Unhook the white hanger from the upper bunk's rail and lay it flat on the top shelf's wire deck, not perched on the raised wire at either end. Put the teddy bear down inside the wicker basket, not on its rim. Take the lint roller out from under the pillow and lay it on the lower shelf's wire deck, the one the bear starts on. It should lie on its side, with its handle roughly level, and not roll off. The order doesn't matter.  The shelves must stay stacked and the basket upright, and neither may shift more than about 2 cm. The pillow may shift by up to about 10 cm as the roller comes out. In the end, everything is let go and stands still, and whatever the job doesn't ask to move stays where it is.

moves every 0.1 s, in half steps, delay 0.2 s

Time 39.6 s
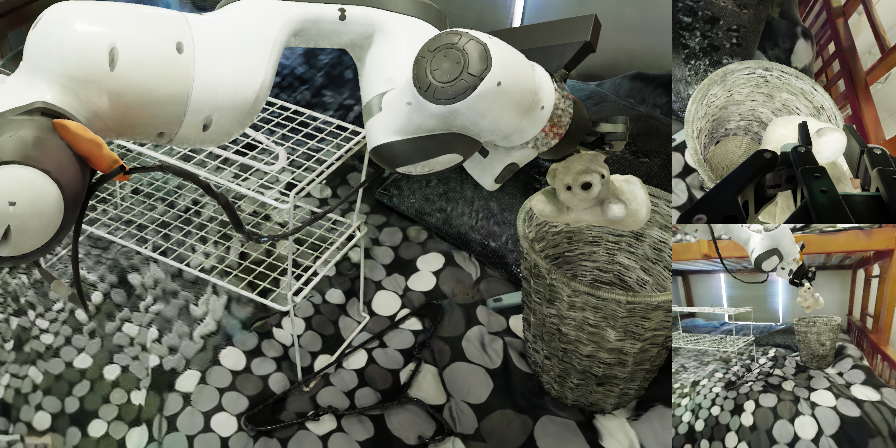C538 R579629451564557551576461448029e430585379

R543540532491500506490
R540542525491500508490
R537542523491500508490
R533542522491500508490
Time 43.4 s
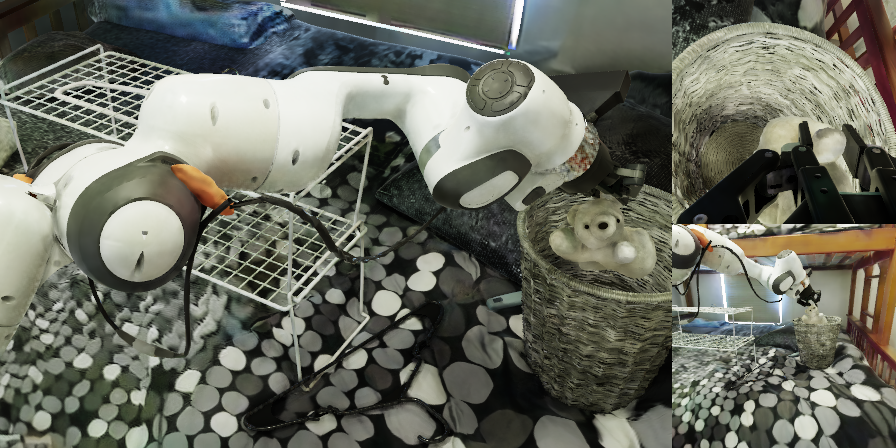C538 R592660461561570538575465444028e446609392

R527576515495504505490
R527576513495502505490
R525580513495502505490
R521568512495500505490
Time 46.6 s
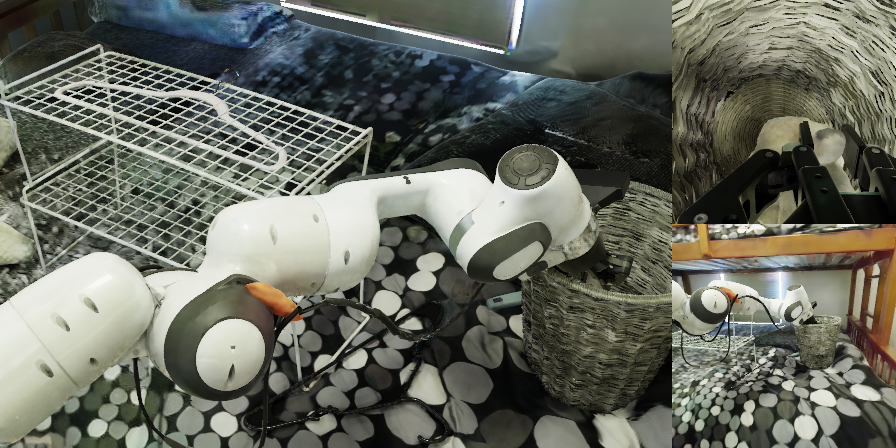C538 R597701464550581530579472445027e459646391

hold
hold
hold
R498498498500502502523
R498498498500502502523
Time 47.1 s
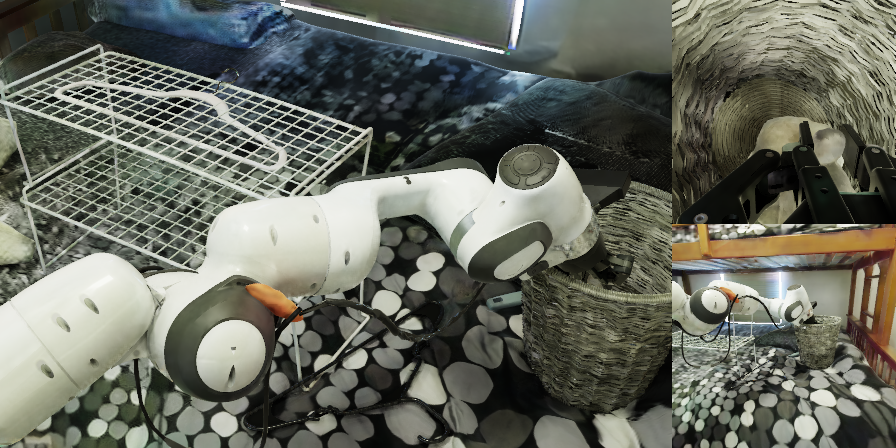C538 R597701464550581530579472445027e459646391

R498498498500500502523
R498498500500500502515
R496488499498498500506
R495480497
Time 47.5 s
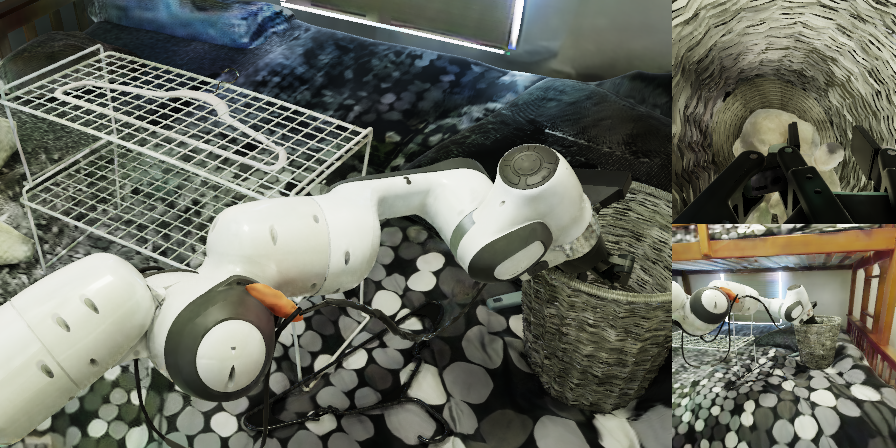C538 R597701464550581530578472445050e459646391

R493460493496494499500
R488446490494490499500
R481432485489484498500
R474424483487482496500
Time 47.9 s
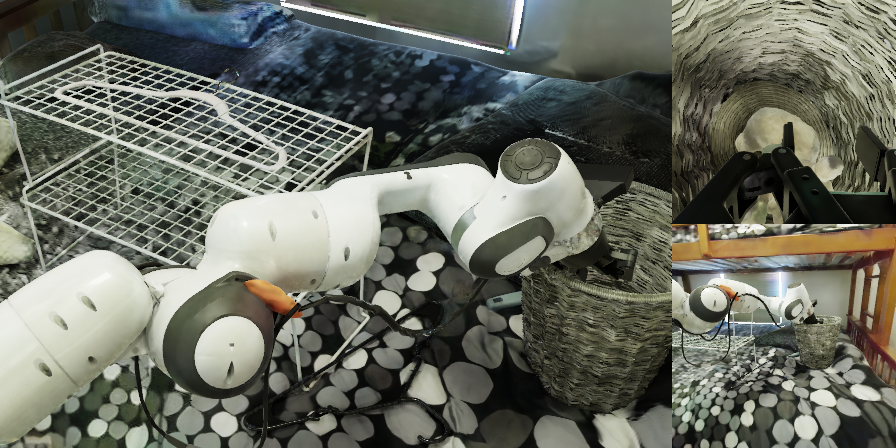C538 R598695464551581530579471446050e458641391

R466422480485480497500
R459426479483480495500
R451426477480476494492
R444426476478474490492
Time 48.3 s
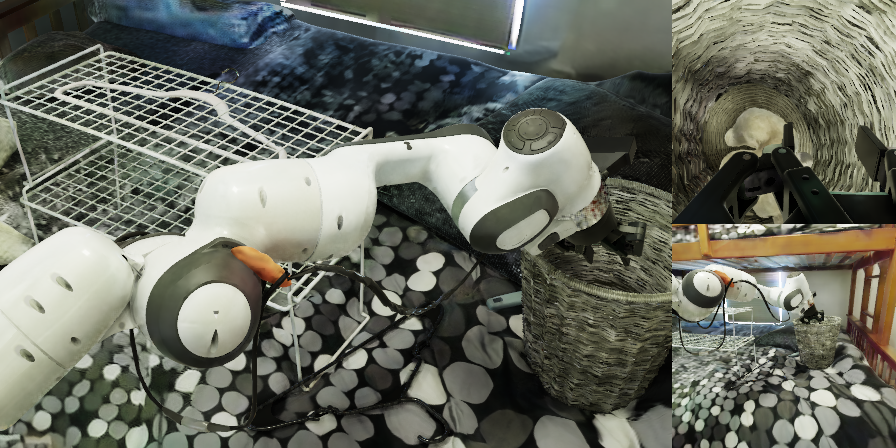C538 R597683462551581530581466453050e455631392

R432420475471468485494
R421414473468466482500
R413422472464462481500
R407432471463462479500
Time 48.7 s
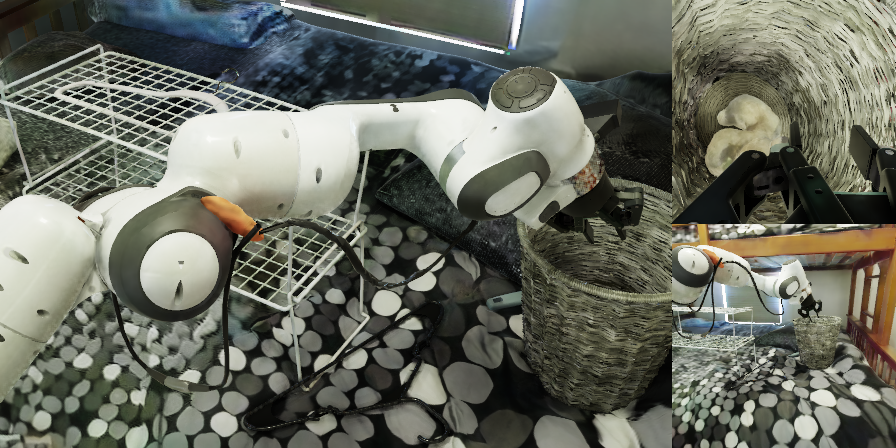C538 R591670460553581526584455469041e448617394

R406452469463460477500
R408468469463460477500
R410488469463460477500
R413500470461460477500
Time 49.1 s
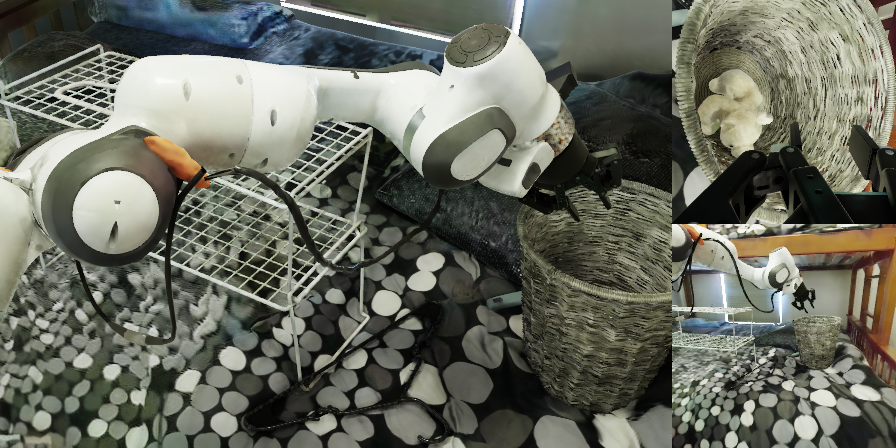C538 R582659457558579521581442493041e437602394

R417512471461460477500
R420518475462460475500
R422526479462460475500
R425532482462458475500
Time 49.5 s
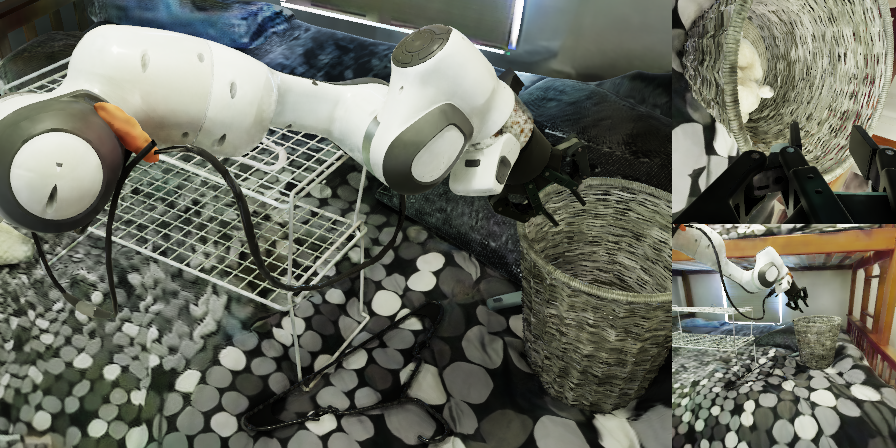C538 R572659454564575515573434519041e428593394

R430540487461458477500
R436546494461456479500
R444552503462456481500
R451558512464454481500
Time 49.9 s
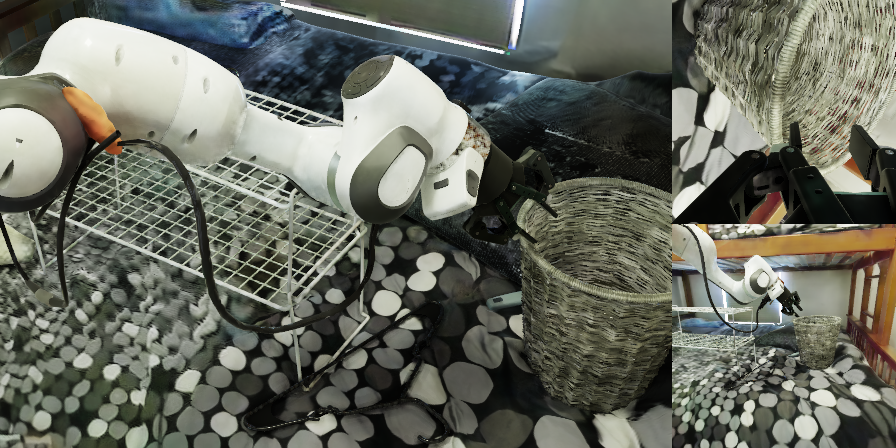C538 R564665452570571512560433544041e421590395

R461564520464452481500
R472572526464450481500
R482580534464450481500
R488586543466450482500
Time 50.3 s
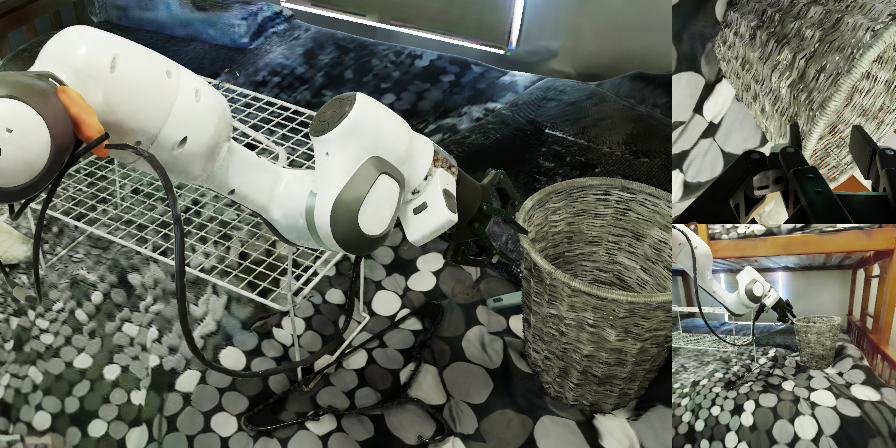C538 R557676453572568515542440568041e419592398

R495566538475460485500
R502566540477460486500
R507568546475458487500
R508554543479464488500
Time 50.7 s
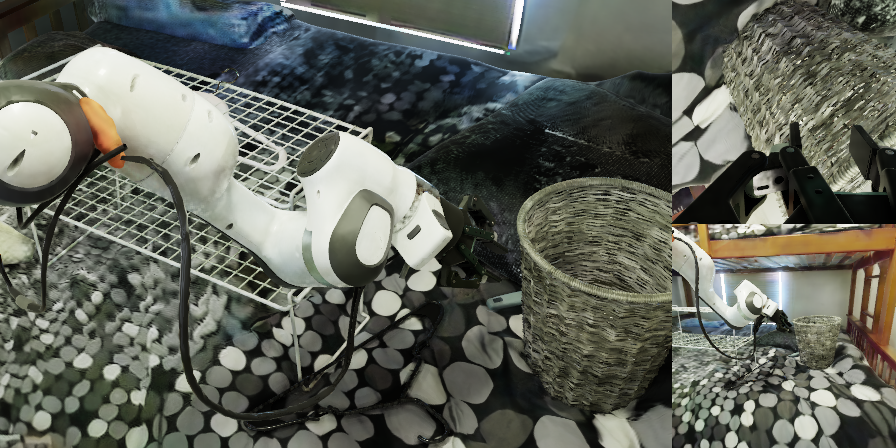C538 R555687457572567518528448581041e421596401

R512558551477462486500
R513566557475458485500
R513556555479462488500
R513564558477460488500
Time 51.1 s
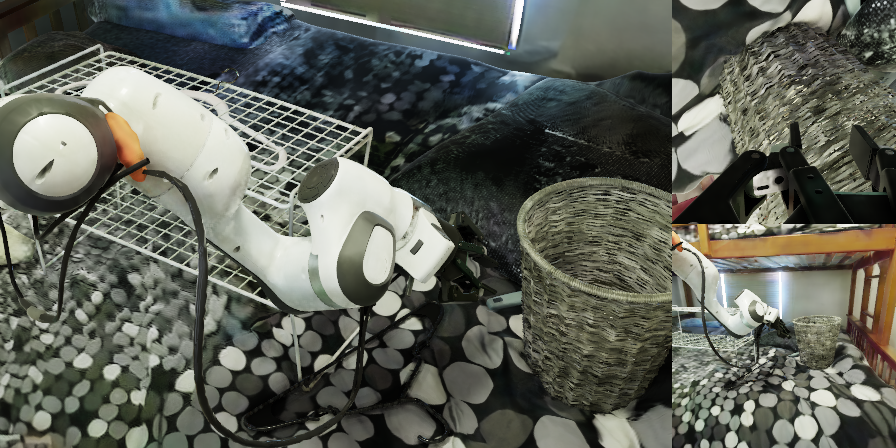C538 R554696461571567521513458590041e424601404

R514568562475458487500
R515556556477464488500
R514562560477462488500
R513568567473458489500
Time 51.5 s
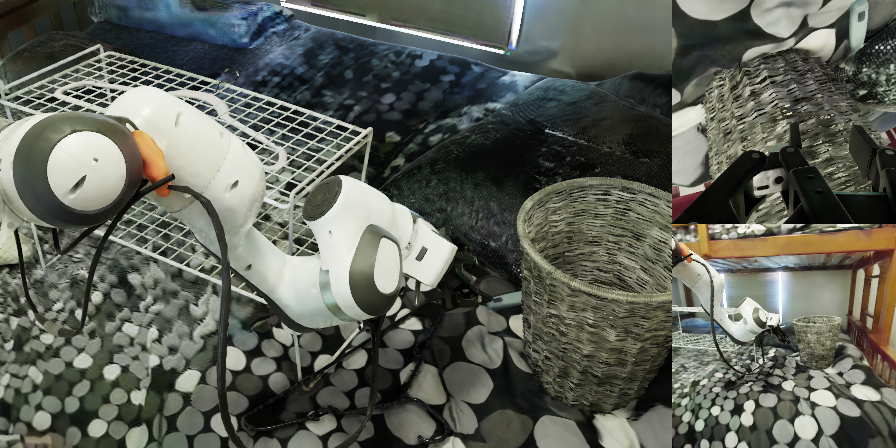C538 R554706467569568524498469595041e428608407

R514558560478464490500
R516560560478464492500
R516560560476464492500
R514550550480470494500
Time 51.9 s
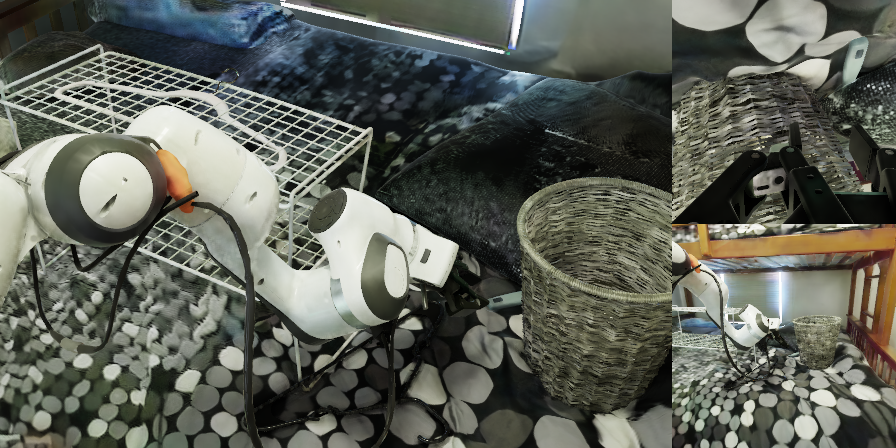C538 R554714473568569526483480596041e433615408

R516544548480472494500
R515540544483476495500
R512538542483476495500
R511528535487482496500
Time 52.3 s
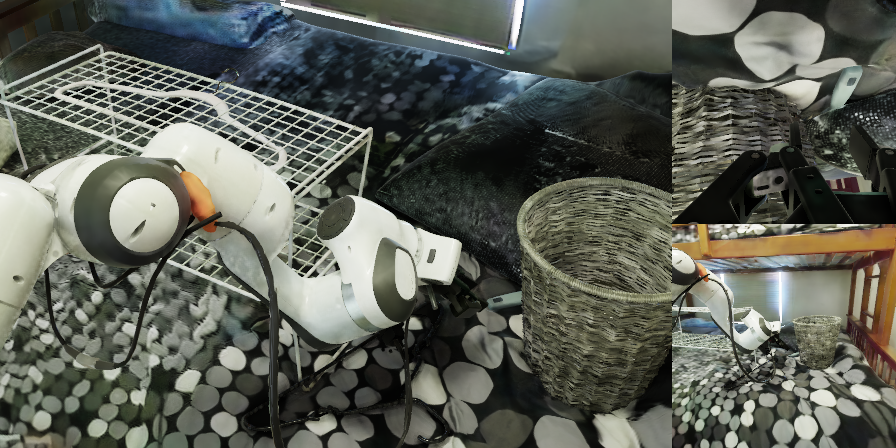C538 R555721478565571527472489595041e437620408

R510526531489482496500
R508524529491484496500
R505524527491484496500
R505526527491484498500
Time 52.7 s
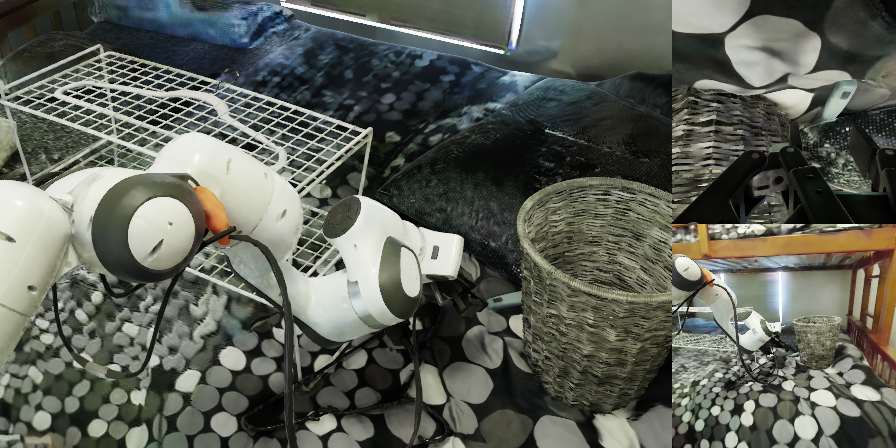C538 R556724481564572527467494594041e440623407

R505522524493486497500
R507520523493486497500
R506520521491486498500
R504520520493488497500
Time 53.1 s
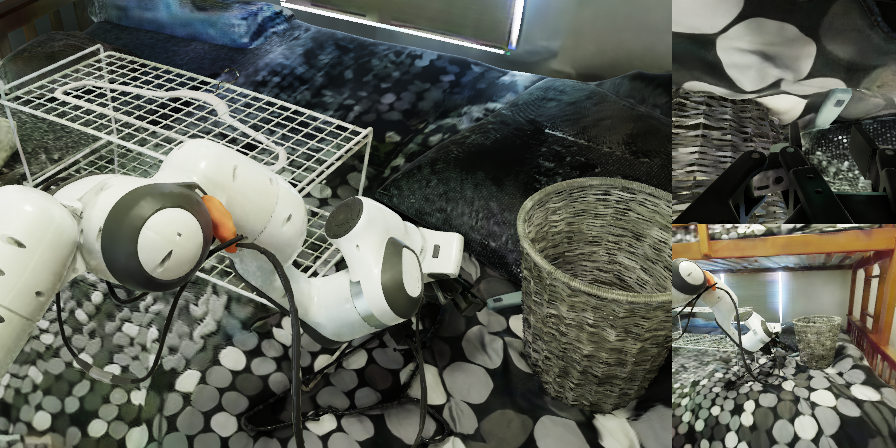C538 R556726483564572527464497593041e441625407

R503516518495490497500
R503512516496490499500
R503512514496492499500
R502510512498492498500
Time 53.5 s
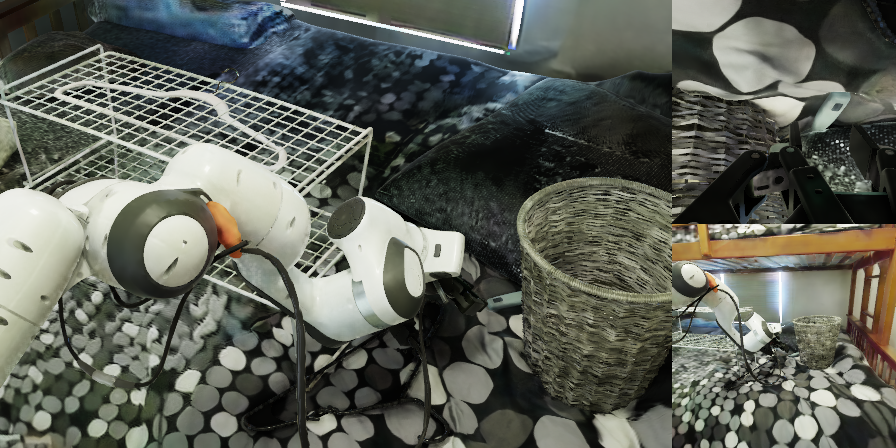C538 R556727484563573527462499592041e442627406

R502508512498492498500
R502508510498492498500
R502508508
R501504506
